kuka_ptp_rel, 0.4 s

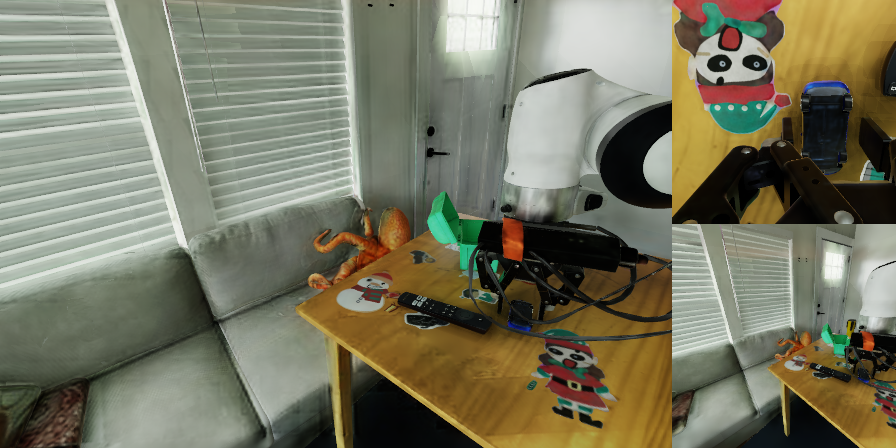R joints -99 18 106 -137 -23 129 99, 476 49 22, 0 0 -100, 97 25 0, 52. Camera 354 536 374, 68 -62 -38, -70 -71 -9

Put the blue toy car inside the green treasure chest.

PTP_REL {A1 0.09, A2 -0.14, A3 -0.10, A4 0.02, A5 0.08, A6 0.06, A7 -0.05}
GRIP(11.6)
